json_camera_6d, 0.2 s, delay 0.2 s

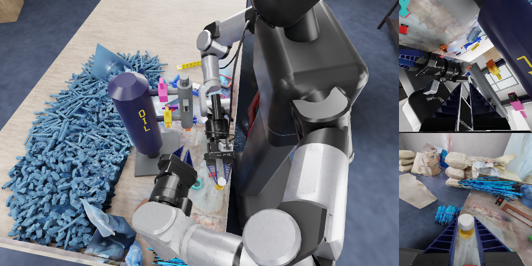R 82 179 824, 10 97 -23, -98 6 -18, 34. L -47 55 709, 12 -52 85, -78 -57 -24, 19. Camera 887, 0 -53 -85
{"right": {"position": [0.082, 0.179, 0.824], "rotation": [0.157, -0.247, -0.956, -0.982, 0.061, -0.178], "gripper": 0.034}, "left": {"position": [-0.047, 0.055, 0.709], "rotation": [-0.614, 0.634, 0.470, -0.781, -0.575, -0.244], "gripper": 0.019}}

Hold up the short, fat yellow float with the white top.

{"right": {"position": [0.092, 0.126, 0.821], "rotation": [0.244, -0.276, -0.930, -0.970, -0.059, -0.237], "gripper": 0.000}, "left": {"position": [-0.047, 0.055, 0.709], "rotation": [-0.613, 0.635, 0.471, -0.782, -0.574, -0.243], "gripper": 0.019}}
